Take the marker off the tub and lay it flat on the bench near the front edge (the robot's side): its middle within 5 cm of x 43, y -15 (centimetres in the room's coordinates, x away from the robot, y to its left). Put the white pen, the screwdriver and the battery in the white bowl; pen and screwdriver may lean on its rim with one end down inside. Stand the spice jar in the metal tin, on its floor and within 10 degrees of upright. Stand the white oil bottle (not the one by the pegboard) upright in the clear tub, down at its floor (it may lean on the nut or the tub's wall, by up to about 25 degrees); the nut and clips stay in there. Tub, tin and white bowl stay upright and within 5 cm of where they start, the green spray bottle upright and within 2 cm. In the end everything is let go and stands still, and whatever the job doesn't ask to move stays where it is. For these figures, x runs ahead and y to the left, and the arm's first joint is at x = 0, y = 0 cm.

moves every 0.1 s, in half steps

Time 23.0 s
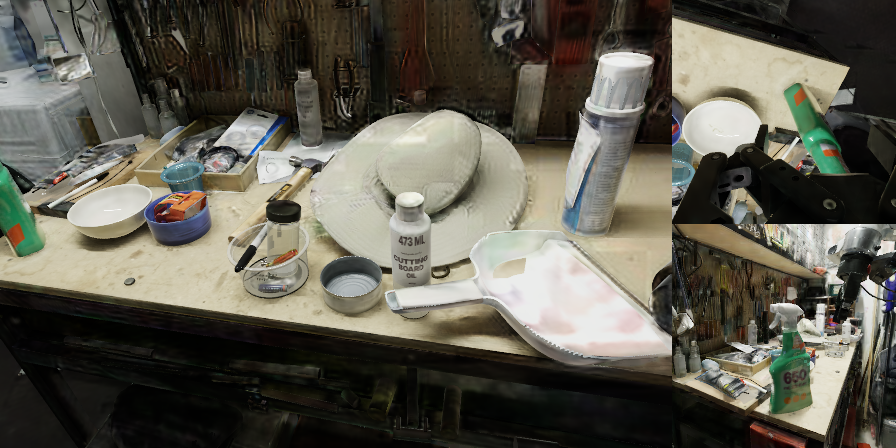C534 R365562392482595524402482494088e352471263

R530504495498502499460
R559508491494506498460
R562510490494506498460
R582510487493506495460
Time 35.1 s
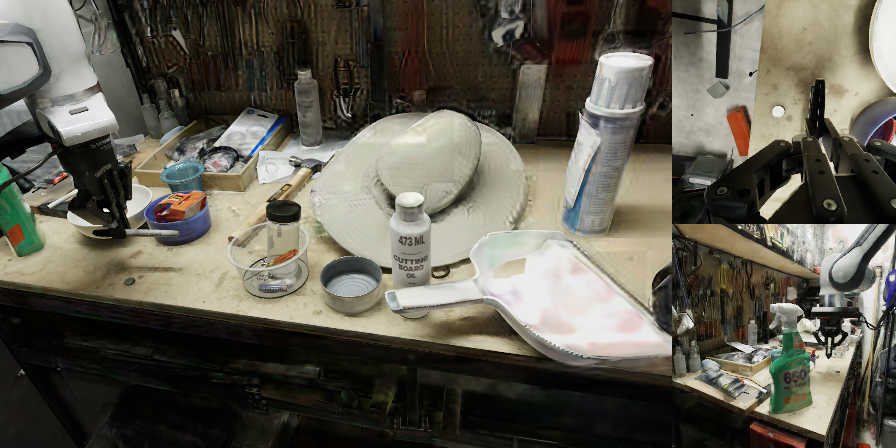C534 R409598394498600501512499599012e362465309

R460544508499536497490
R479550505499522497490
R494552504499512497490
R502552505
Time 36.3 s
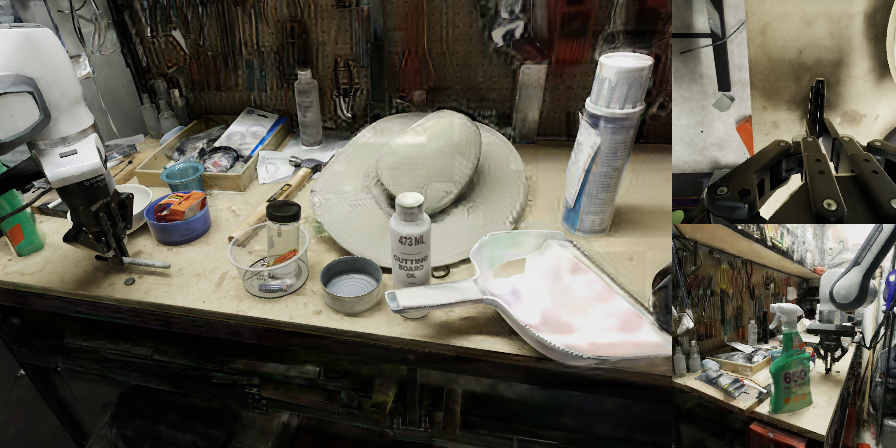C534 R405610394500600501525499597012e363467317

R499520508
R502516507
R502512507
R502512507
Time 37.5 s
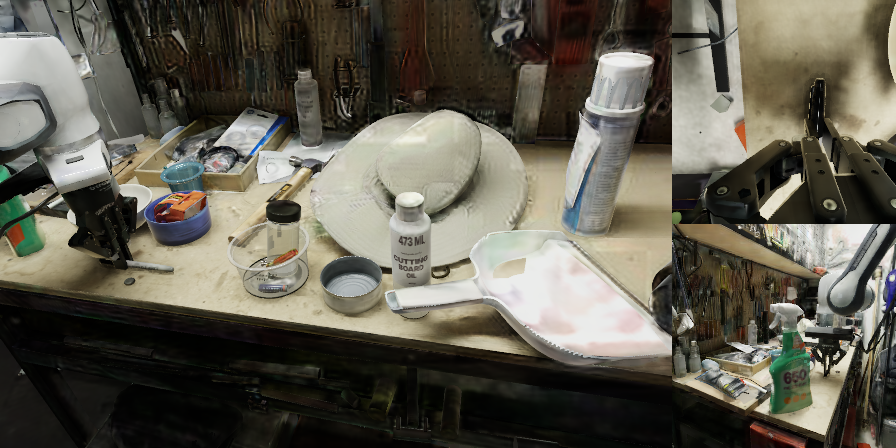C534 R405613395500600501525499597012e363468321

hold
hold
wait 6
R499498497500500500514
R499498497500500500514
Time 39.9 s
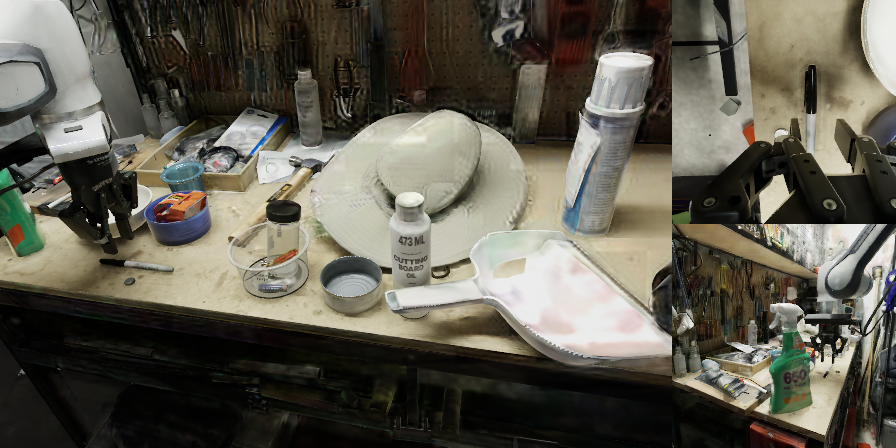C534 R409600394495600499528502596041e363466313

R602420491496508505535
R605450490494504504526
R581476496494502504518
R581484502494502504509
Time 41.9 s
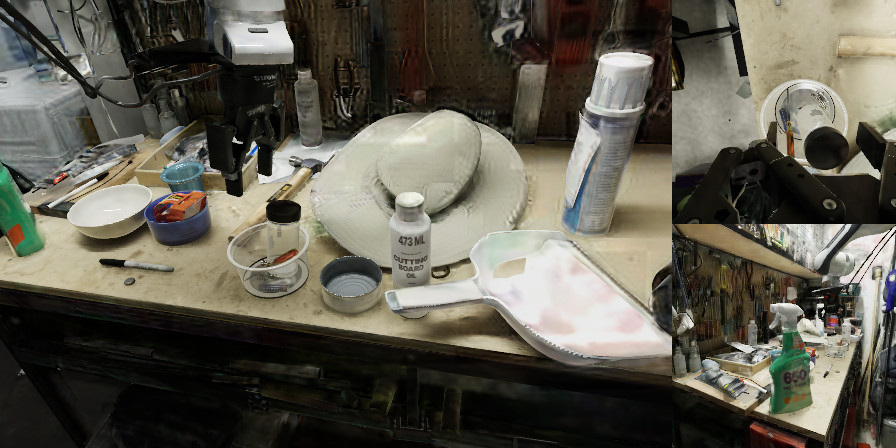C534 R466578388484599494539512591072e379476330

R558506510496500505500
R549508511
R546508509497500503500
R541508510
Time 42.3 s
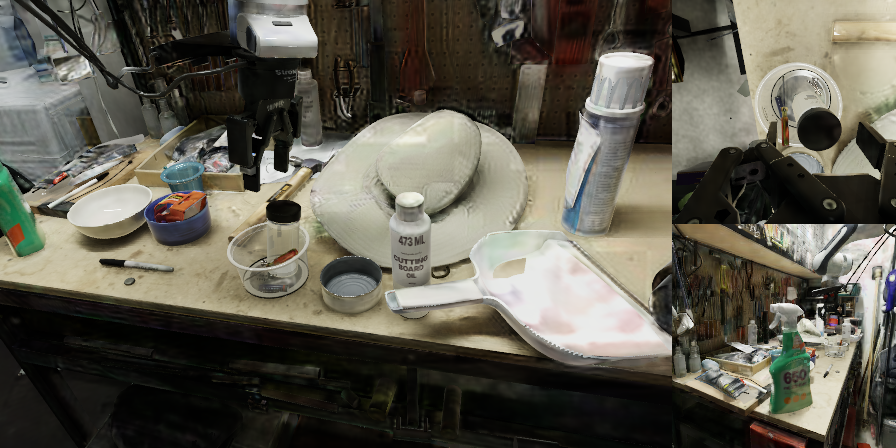C534 R471577388483598493539513591072e383479333

R538508508
R536508508497500503500
R536510508
R533510509
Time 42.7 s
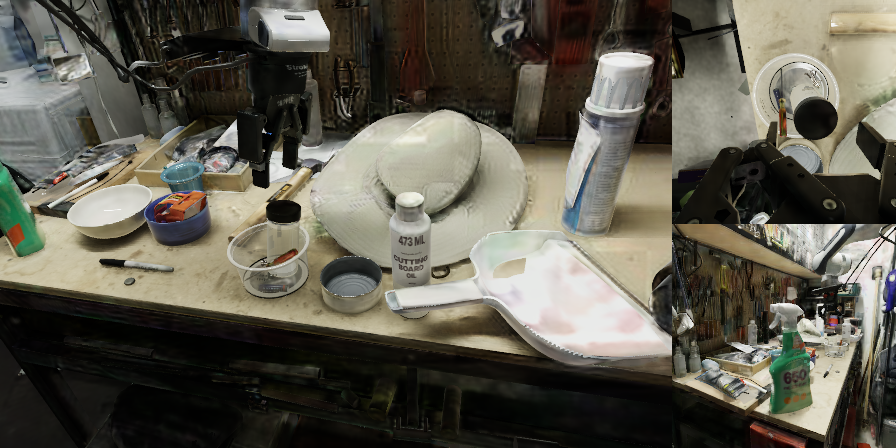C534 R474576388482598493539514591072e385481334

R527514508
R520514508
R516516508
R514514508
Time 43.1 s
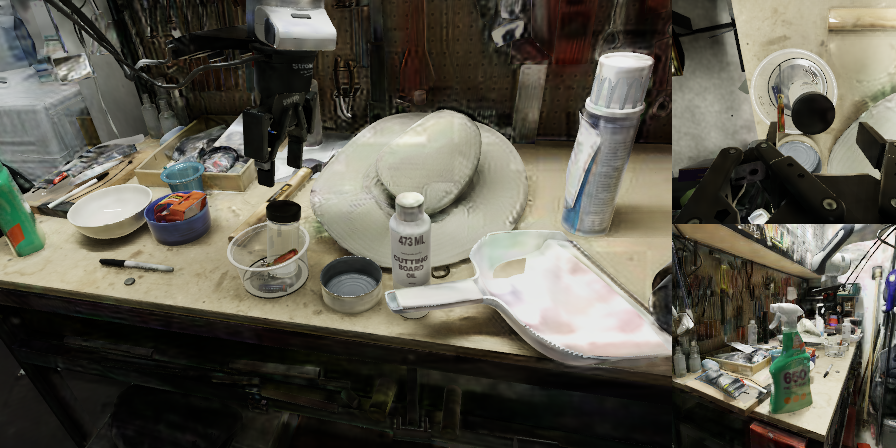C534 R475576388482598492539514591072e386482335

R514514508
R513514505
R509512504
R505506504
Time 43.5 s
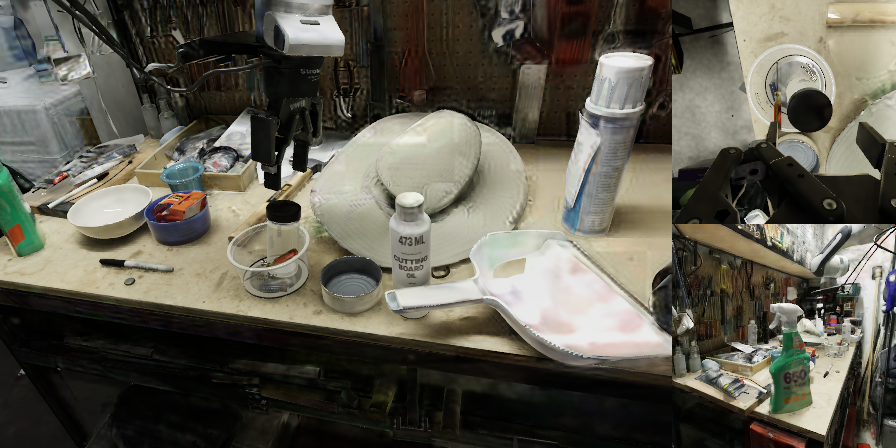C534 R477578388482598492539515591072e387484337

hold
R499496504
R497494501
R496496500
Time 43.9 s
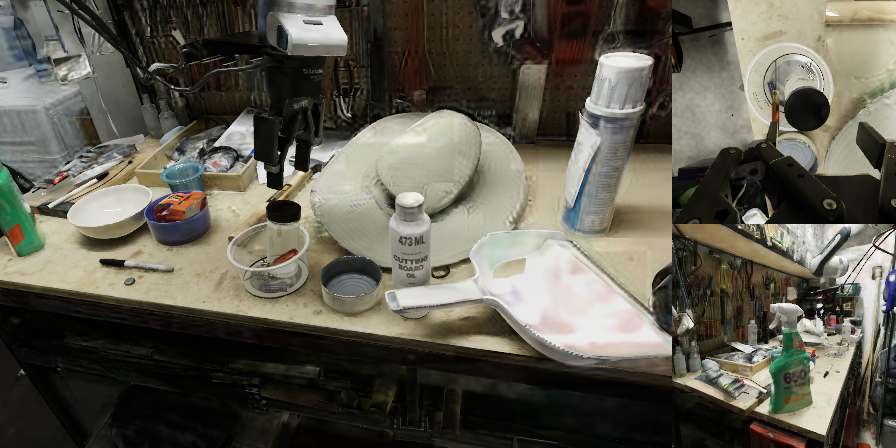C534 R478578389482598491539515591072e388484338

R496498499
R494500498
R494498498
R494498498
R496498499
R496498499
R489522496497502497500
R483542493493502495500
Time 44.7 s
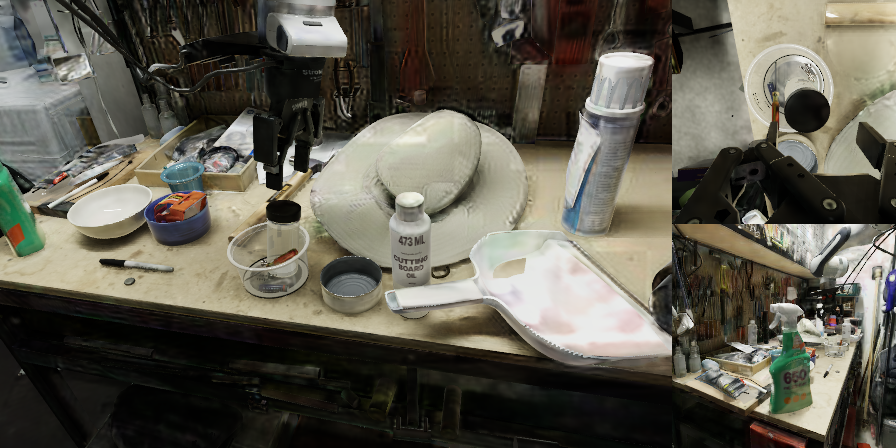C534 R477578389481598492539515591072e388484338

R483548493494500493500
R490552494493500491500
R494548493495500490500
R499542491495502490500
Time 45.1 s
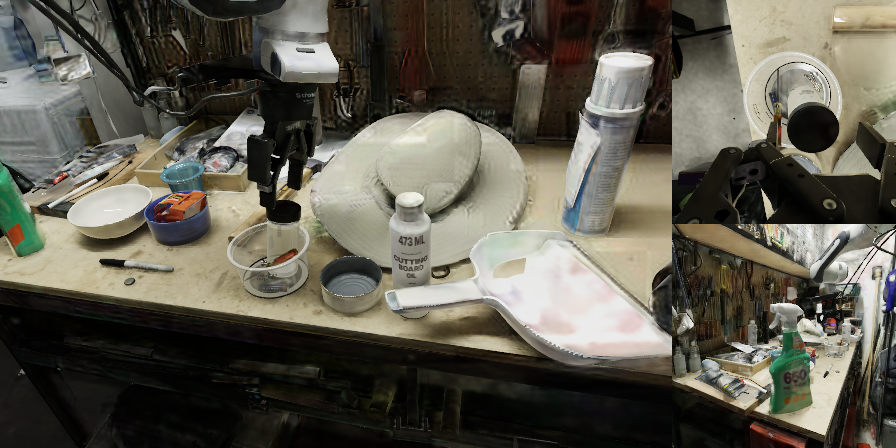C534 R474585388480598490538517591072e387484338

R502536490495502490500
R504530491495502490500
R505524493495502490500
R506522496495500490500
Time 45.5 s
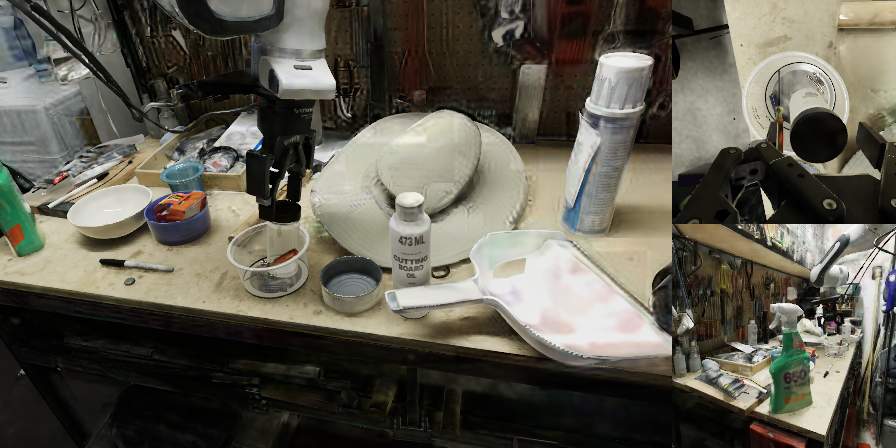C534 R473589387481598490539517591072e387484338

R506522496495500490500
R506524496495500491500
R509522495495500491500
R510516495495500491500
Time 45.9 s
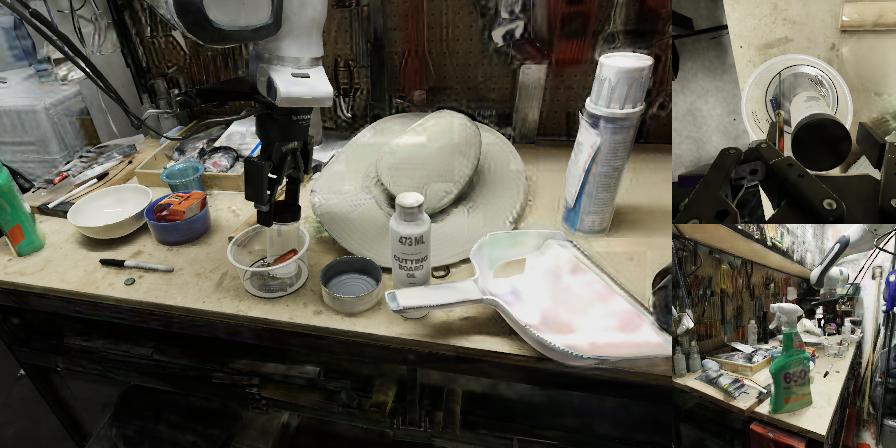C534 R472591387481598490539517591072e387484339

R512514496495500490500
R514512497495500490500
R514510497495500490500
R512510498495500490500
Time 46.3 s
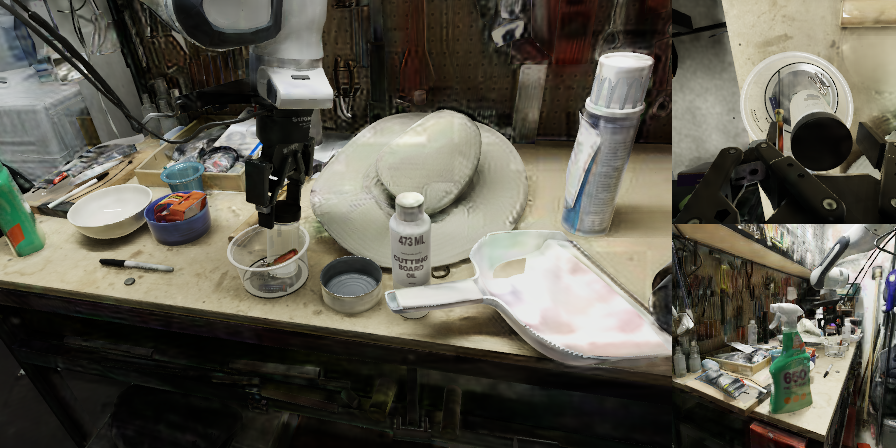C534 R473592387482598489539517591072e387484339

R510508497497500492500
R505506498
R503502497
R504498495
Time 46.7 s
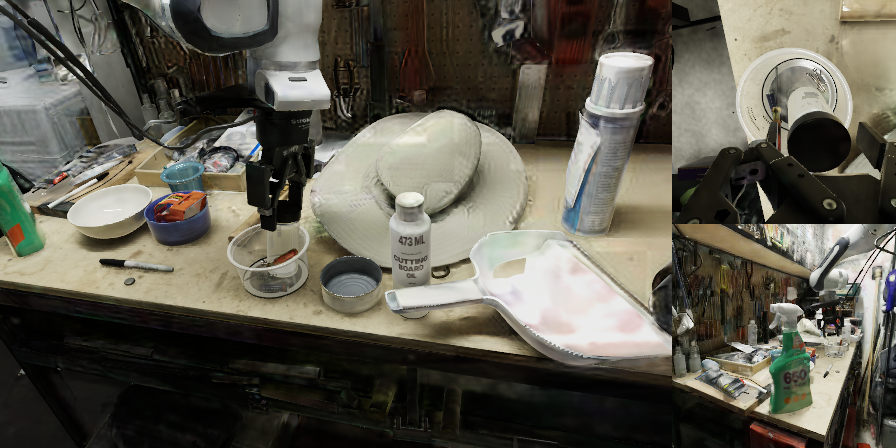C534 R473593387485598488539517590072e386484339

R504498495
R503498497
hold
hold
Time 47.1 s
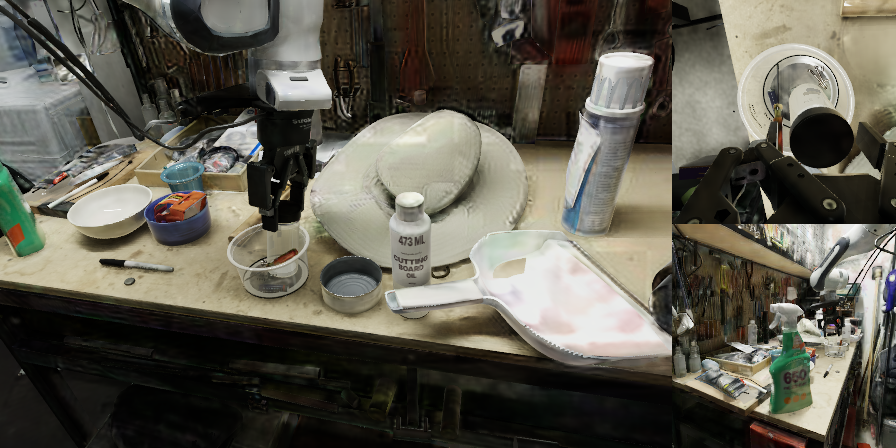C534 R474593387485598488540517590072e386484339

hold
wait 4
R500500500500500500460
R499500502500500500460
R499500502500500500460
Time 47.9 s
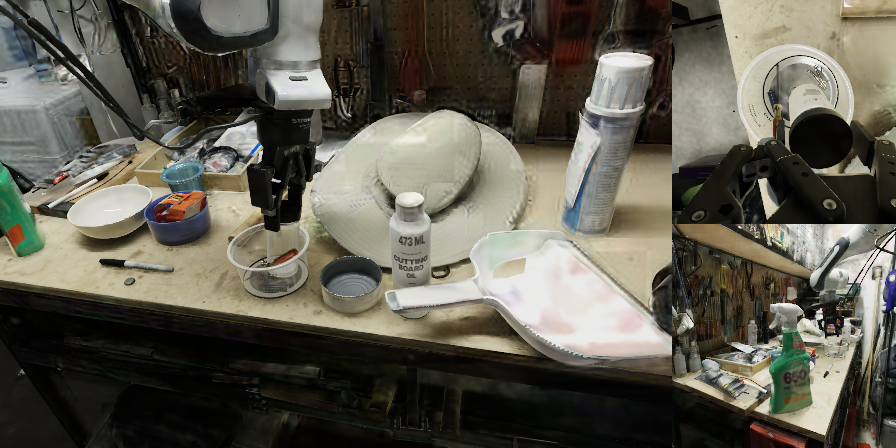C534 R474593387485598488540517590055e386484339

R499500502500500500460
R500500500500500500460
R500500500499500502460
R500500500499500502460
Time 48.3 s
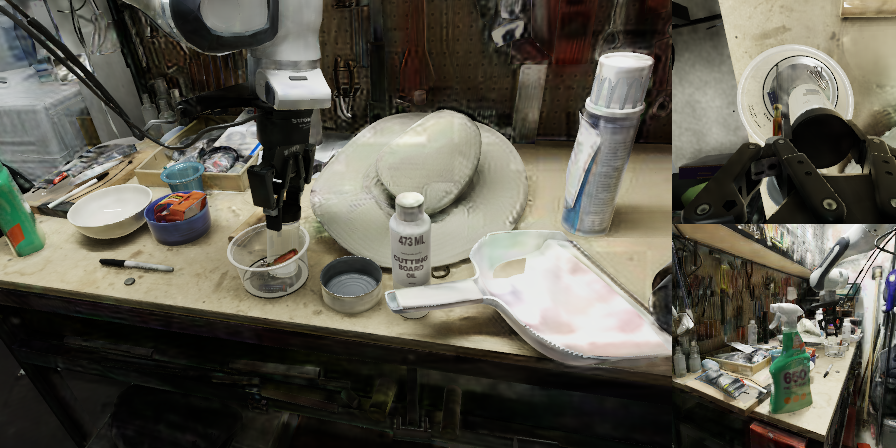C534 R474593387485598488539517590050e386484339

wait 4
R503472503
R506444507
R511404511
R516372513
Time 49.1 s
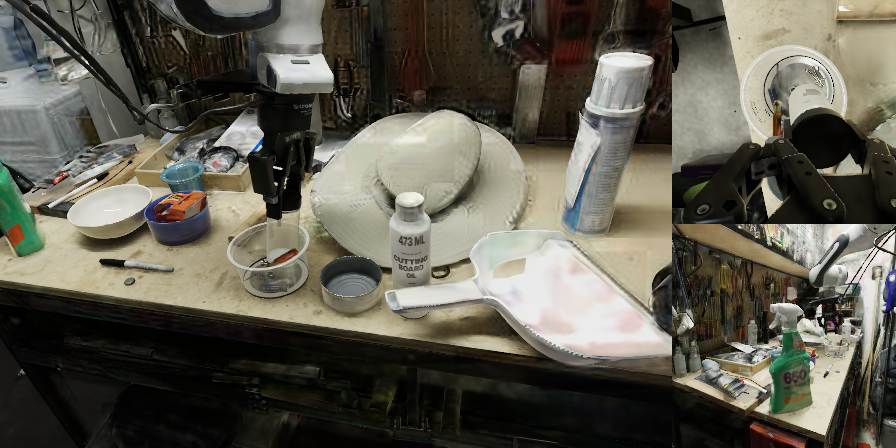C534 R475586388484598488539517590050e386484339

R530360501503496497490
R542358486505492493490
R555410464508486490490
R563462445511480489490
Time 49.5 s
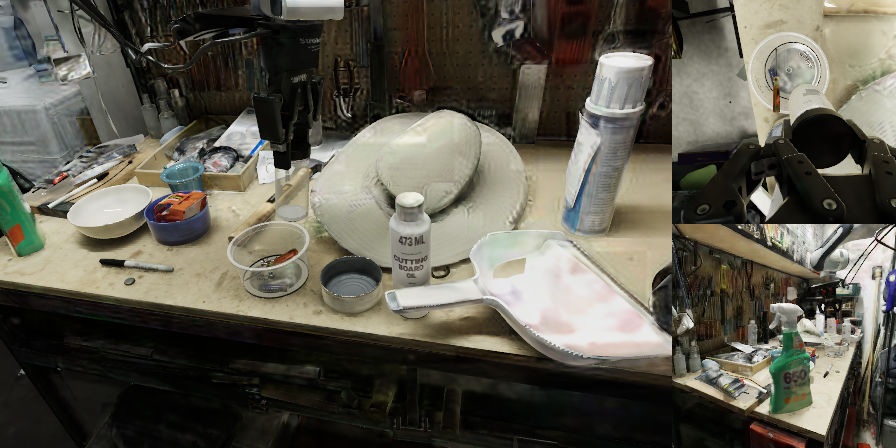C534 R481569387488599491537513592050e386482336

R562502436510476491490
R564532435511476487490
R561548438514474486490
R554552444514476486490
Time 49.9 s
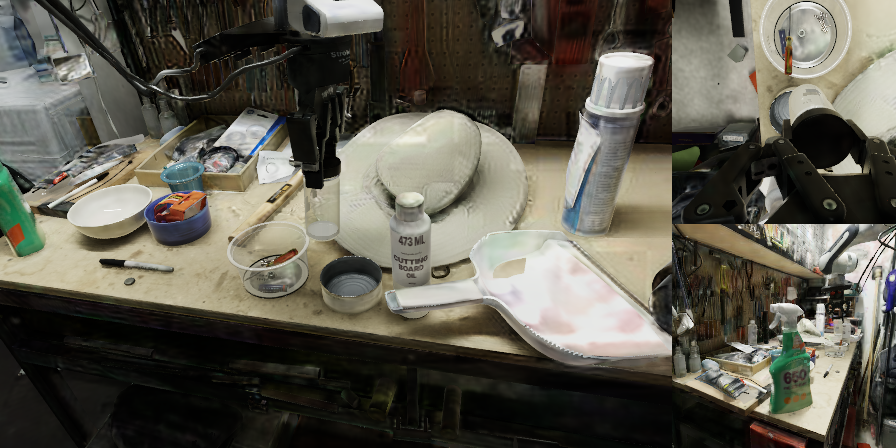C534 R491573378494600494527508596050e388482333

R542562454513478488490
R532564468514482491490
R523562479514486493490
R519552490511490494490
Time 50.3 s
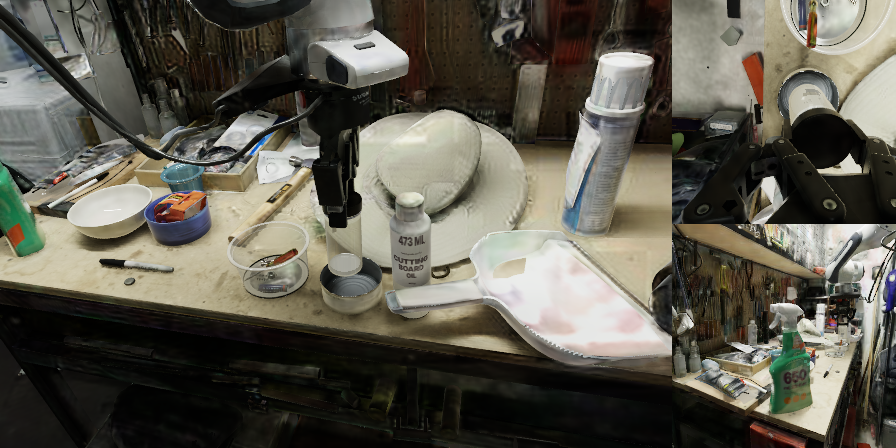C534 R496581371497600496520504598050e390482332

R513546501510492495490
R508540507508494497490
R505536510508496497490
R505530510508498497490
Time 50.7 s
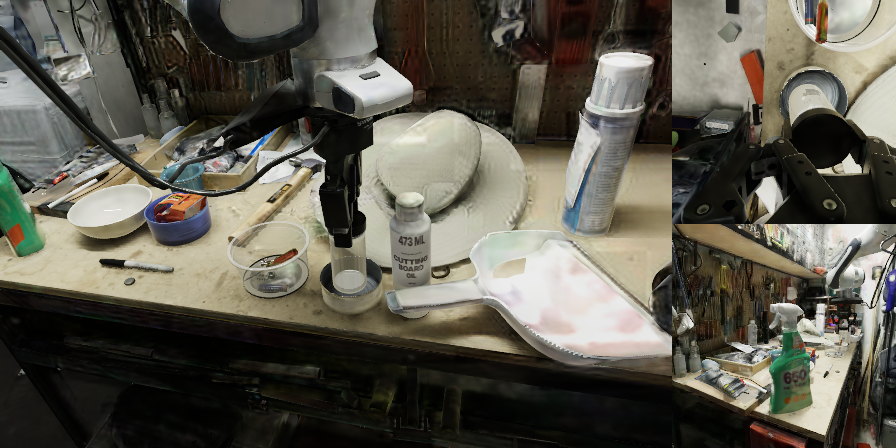C534 R497588370498600497517503598050e391483333

R505526510508498497490
R505518510508498497490
R505516509508498497490
R505516509508498497490
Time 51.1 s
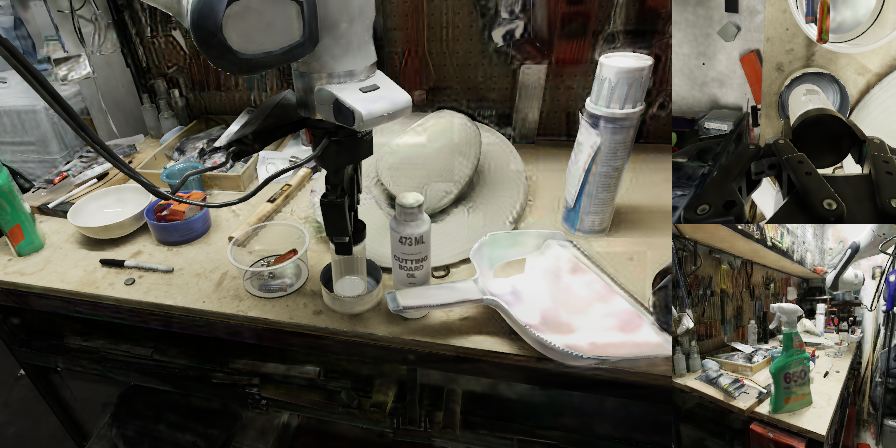C534 R497591370498600497517503598050e391484334

R505520509508498497490
R505518509508498497490
R505514509508498497490
R505508510508498497490
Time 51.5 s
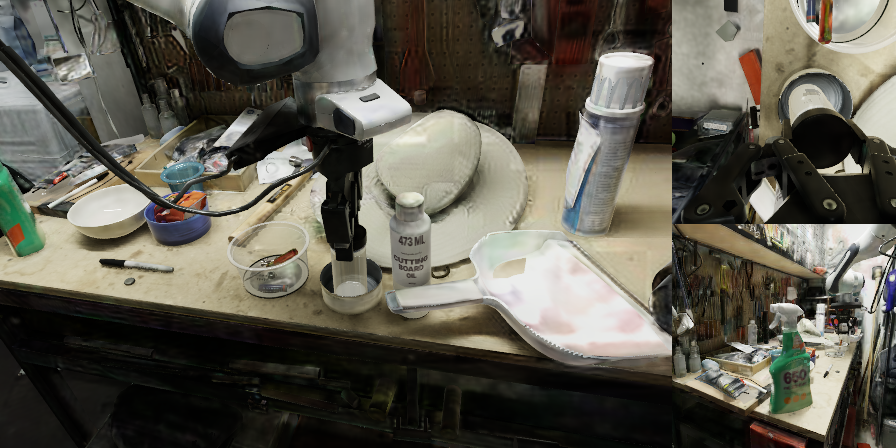C534 R497593370499600497517503598050e392485334

R505504510508500497490
R505502510507500498490
R505502510507500498490
R503502508507498498490
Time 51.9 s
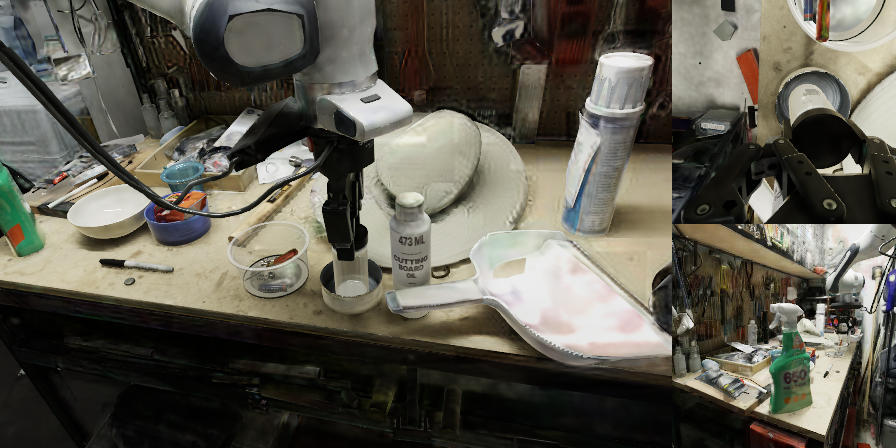C534 R497593370499600499517502598050e392485334

R502502507505498498490
R499502504
R495502502
R494502500
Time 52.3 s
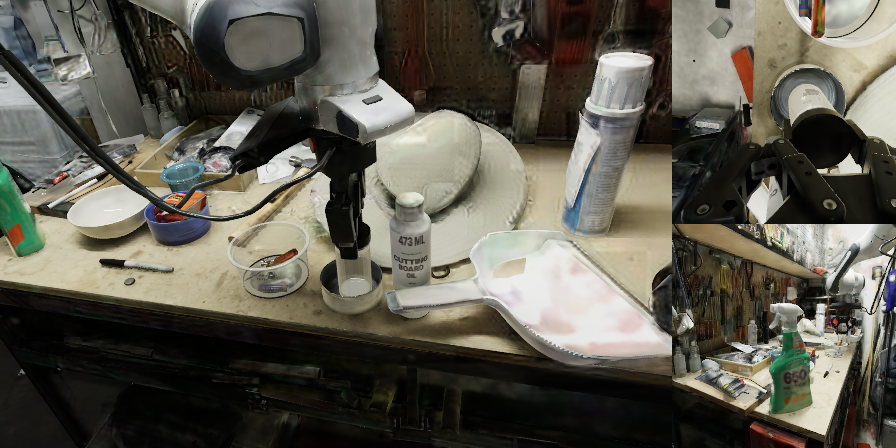C534 R498593371500600500517500599050e392485333

R494502500
R494502500
R494502500
R494502498
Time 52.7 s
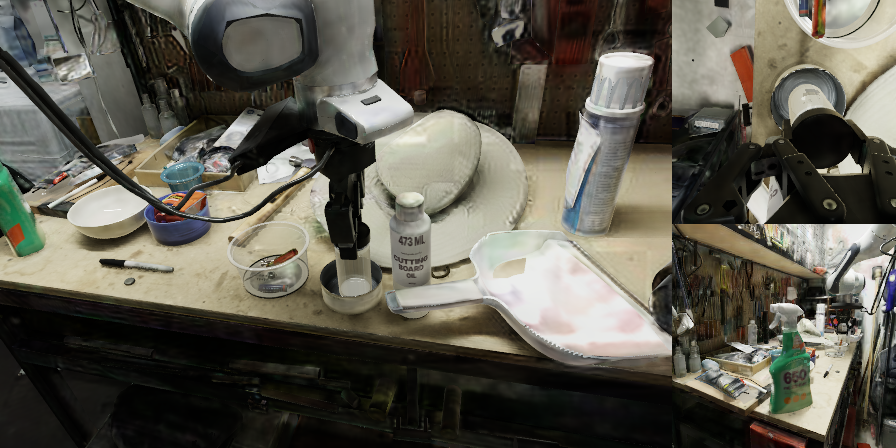C534 R498594371501600501516499599050e392484333

R494502498
R496502499
R496502499499500502518
R496502499499500502518
R496502499499500502518
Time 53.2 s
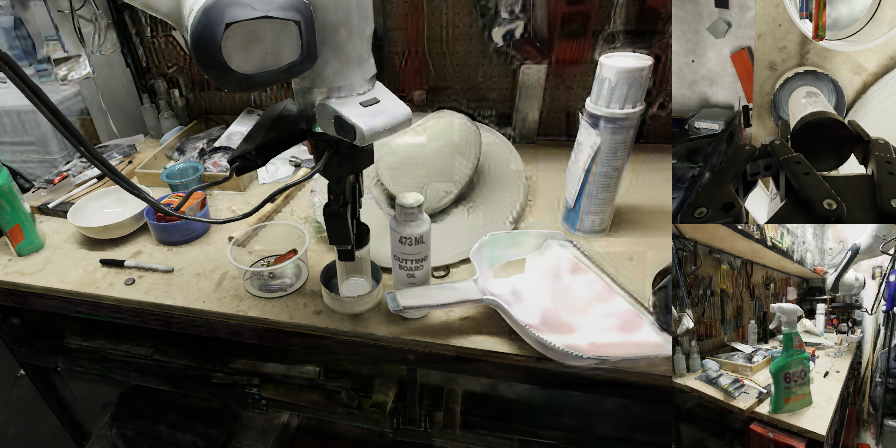C534 R498594371500600501516499599055e392484333

R498498499499500502513
R507490498
R509488499
R509488499
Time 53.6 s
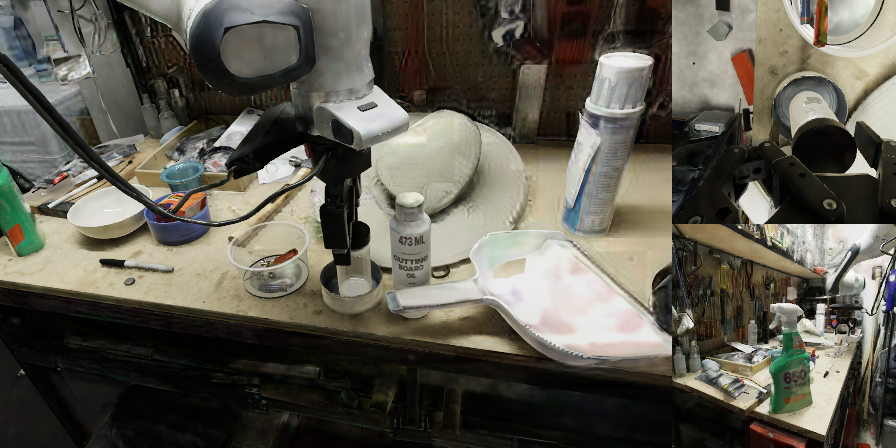C534 R497595371499600501516499599068e392484333

R509490499
R505492498
R503496497
hold
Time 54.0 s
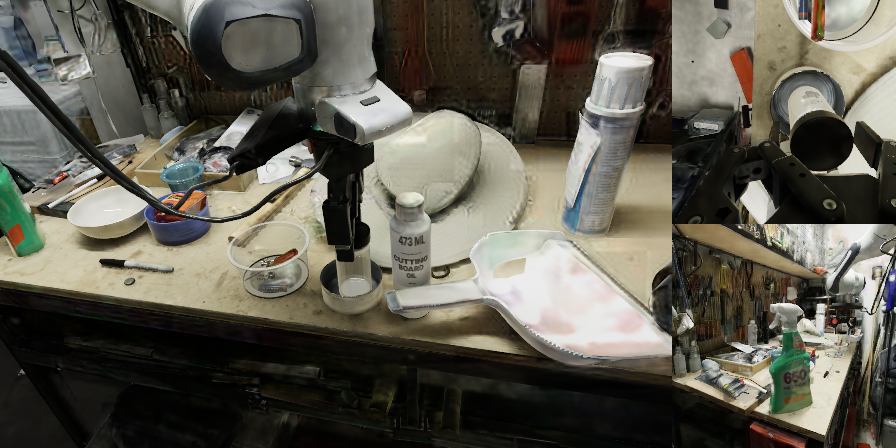C534 R498594371500600501516499599068e392484333

hold
R498470499
R500438500
R473428504500504500500
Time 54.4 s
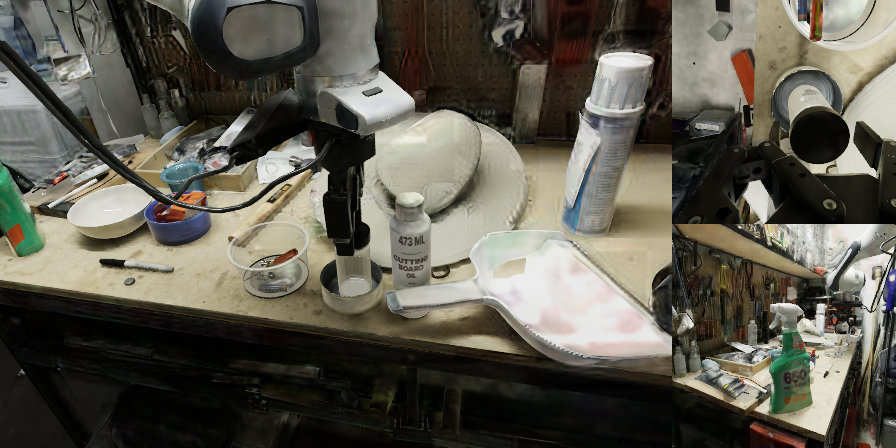C534 R498590371499600501517499599068e391483332

R444428510498506499500
R425444511496508499500
R405474512496512499460
R400496508496512499460
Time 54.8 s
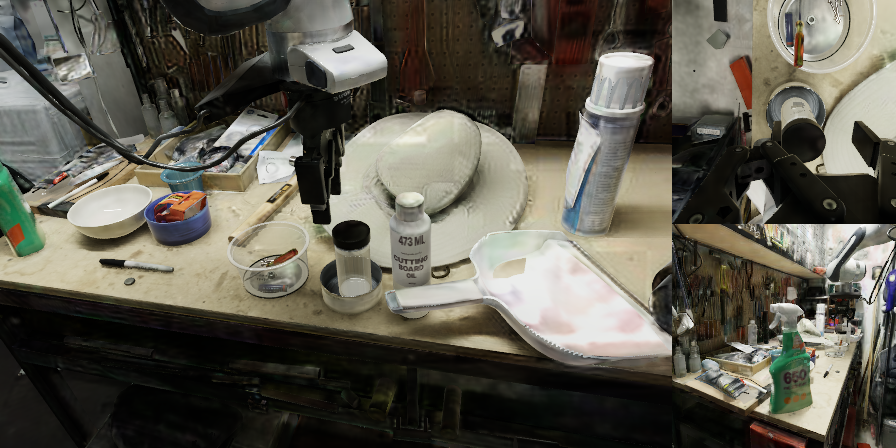C534 R491581375498600502519498598065e386479329

R405510501494512498460
R421514499496510494465
R441512496497510492474
R454510497499508491483
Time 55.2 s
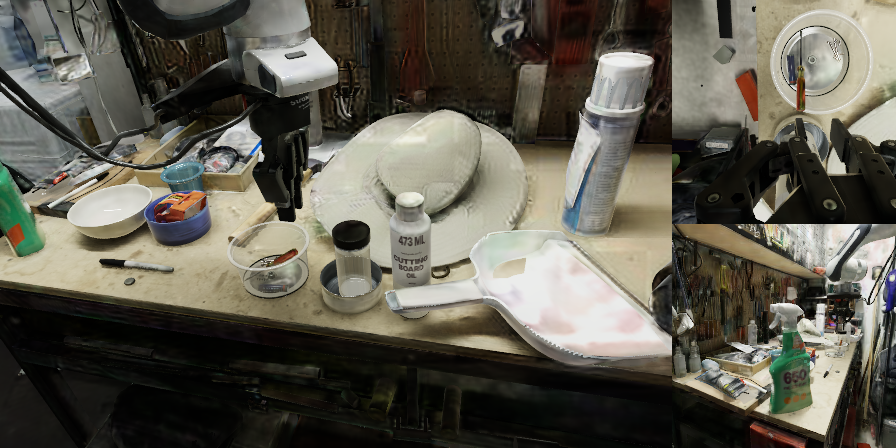C534 R478582376496600501523500597025e380474325

R463508496499508491492
R469506496499506491500
R473506498499506491500
R477506499499506491500
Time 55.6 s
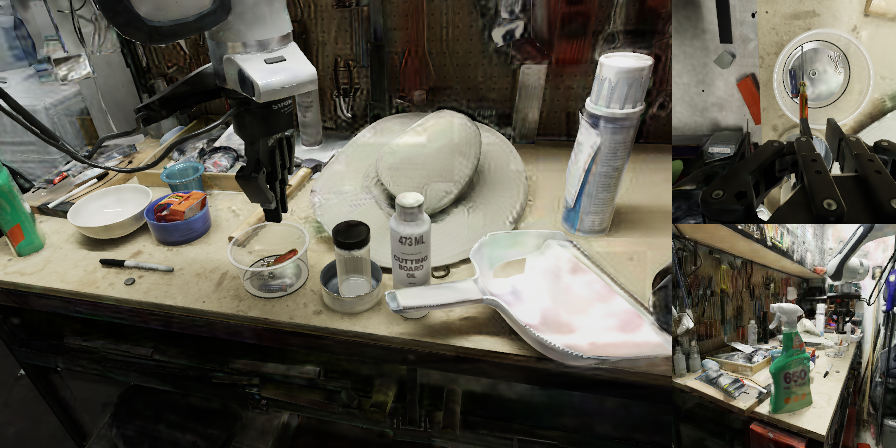C534 R474583377496600501525500597021e378473323

R477506499499506491500
R478506500497504490500
R481506499497504490500
R487504499499504491500
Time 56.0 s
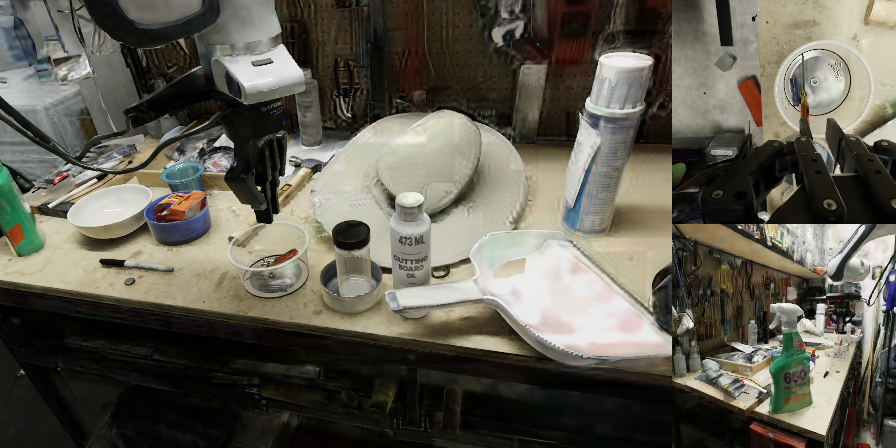C534 R471583377496600501526500596021e377472322

R492504499499502491500
R497502497499502491500
R499502497499502491500
R499504497499502491500
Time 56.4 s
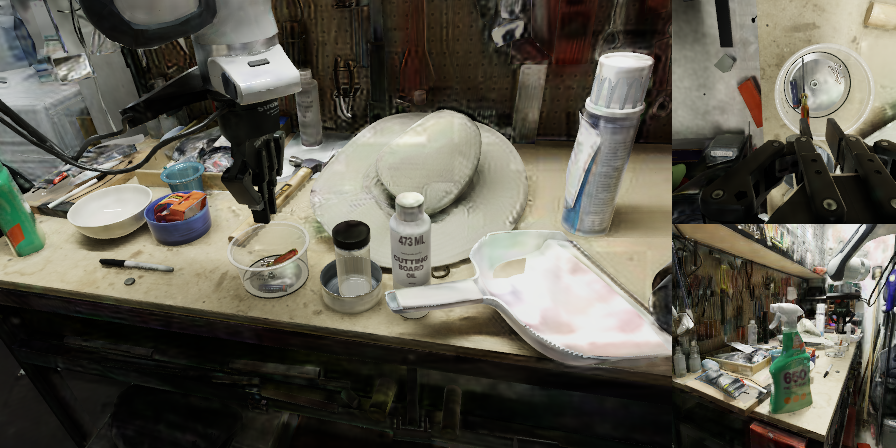C534 R470583377496600501527500596021e376471322

R499504497499502491500
R498504499498502493500
hold
hold
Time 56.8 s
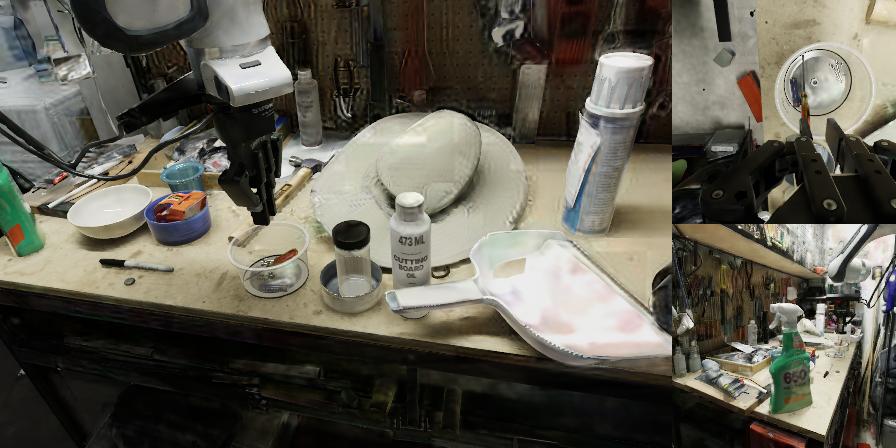C534 R470584377500600501527499596021e375471321

hold
hold
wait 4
R502528501
R504554501500496500500
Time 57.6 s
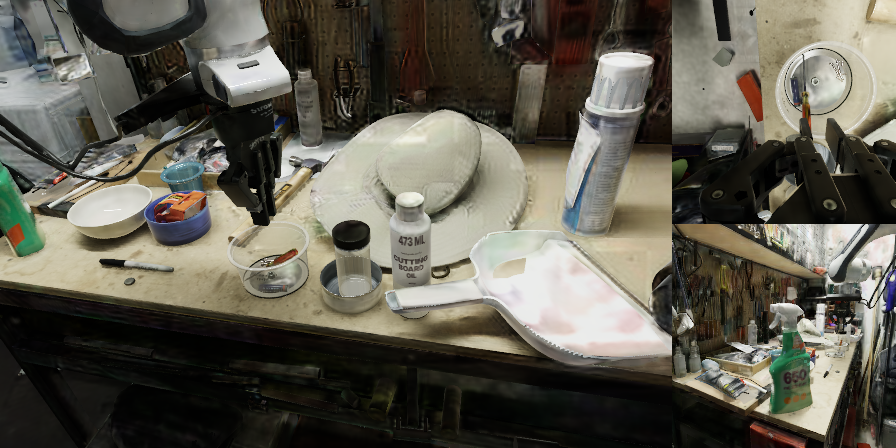C534 R470584376500600501528499596021e375471321

R504556501
R505566504
R505566509
R504564512
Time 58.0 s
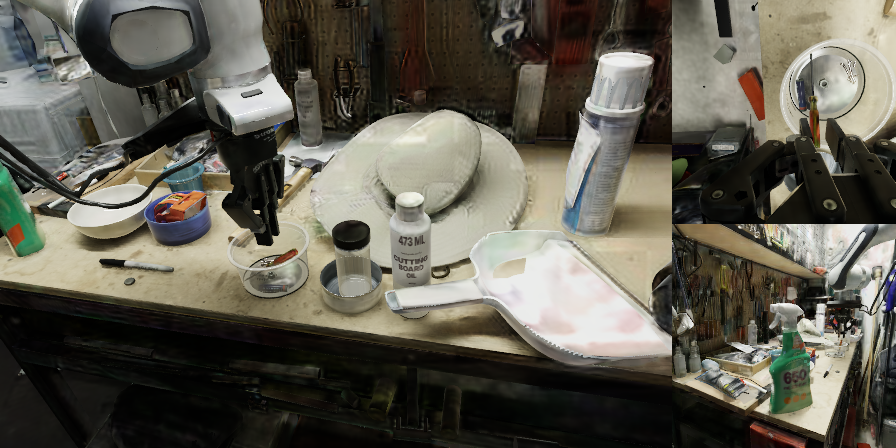C534 R470592375501600499527500596021e377472323

R504558512503496503500
R504550512503496503500
R504542512503496503500
R504538512505498504500
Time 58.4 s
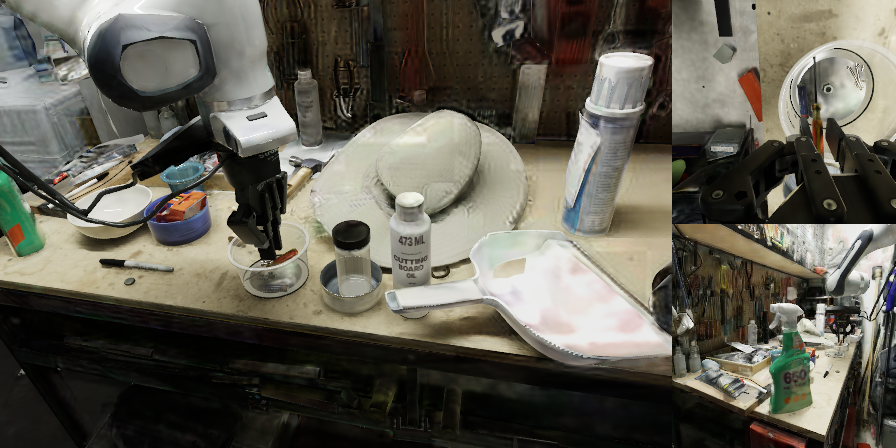C534 R470597376501600499527501596021e378474326

R505530510505498504500
R505528510505498504500
R505528509
R505530509
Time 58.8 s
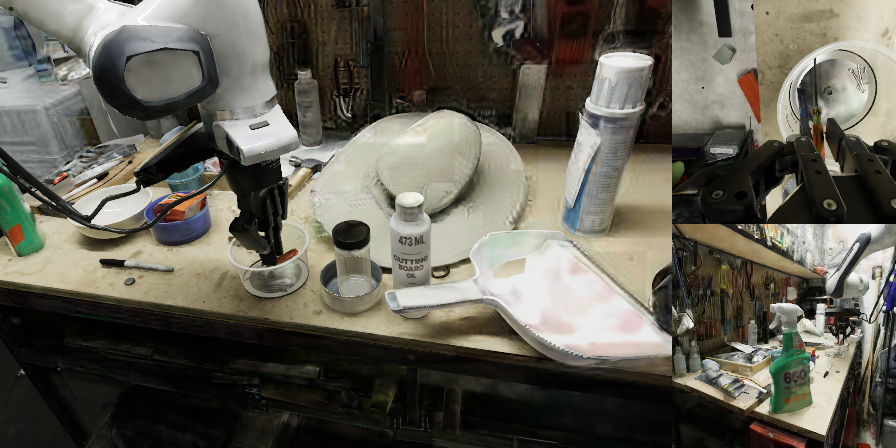C534 R470600376501600499527501596021e379475328

R505530509
R503526508
R503520508
R503516510
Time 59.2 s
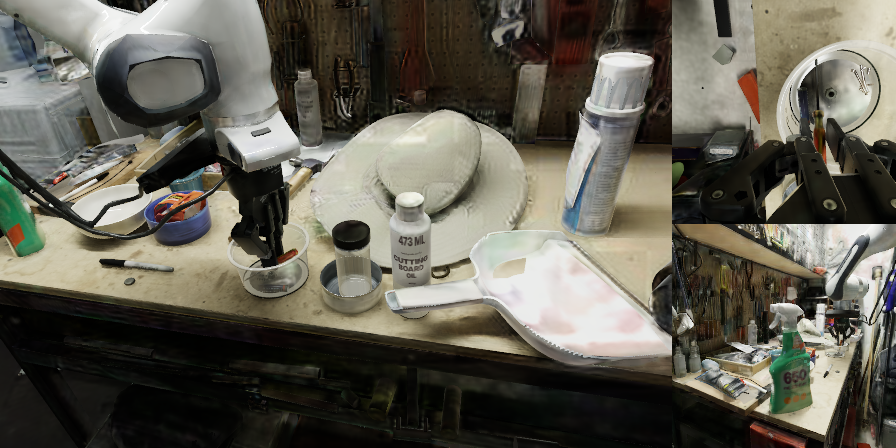C534 R470602376501600498526501596021e379475329

R503514510
R503514510506498502500
R504512506
R505510504
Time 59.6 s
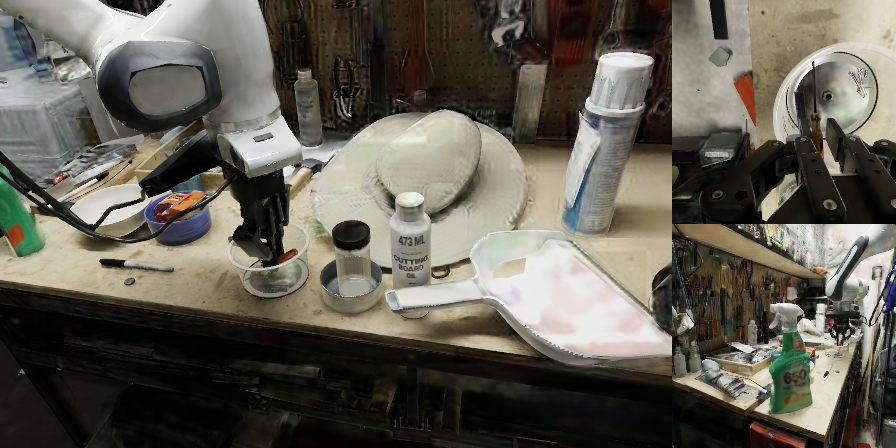C534 R470603376500600501526499597021e380476329

R503504503
R503500503
R503498503
R503496503
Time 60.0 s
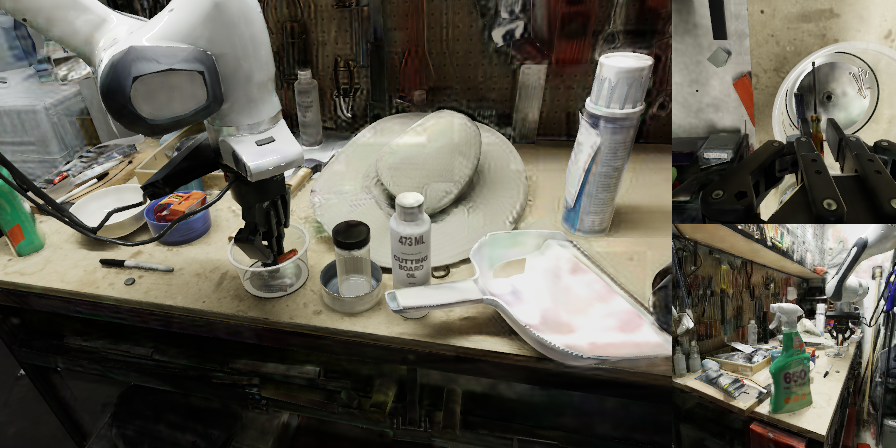C534 R470604377500600501526499597021e380476330

R504498501
hold
hold
hold
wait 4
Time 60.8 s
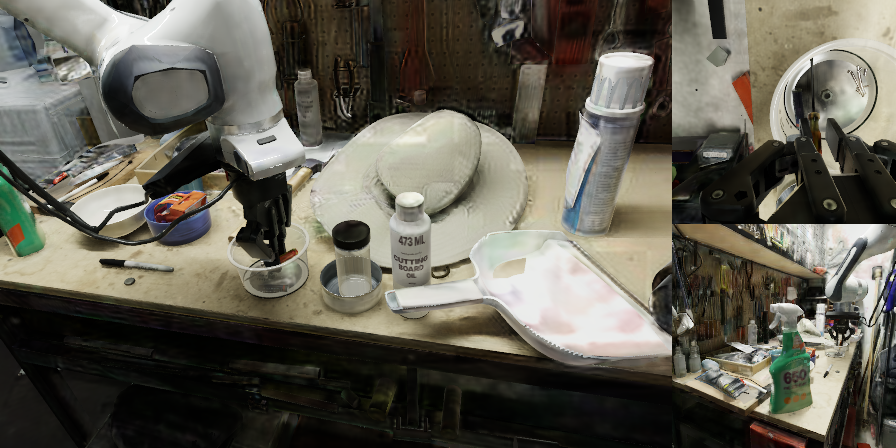C534 R471604377500600501526499597021e381476330

R498498499499500502479
R498498499499500502479
R498498499499500502481
R498500499499500502489
